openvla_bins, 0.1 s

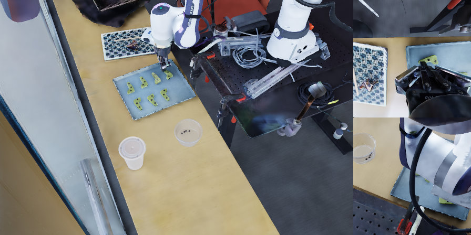R -62 -232 1653, 0 57 82, 39 75 -53, 6. Camera 1241, 0 -58 -82

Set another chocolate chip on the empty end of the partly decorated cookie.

128 128 128 128 128 128 59
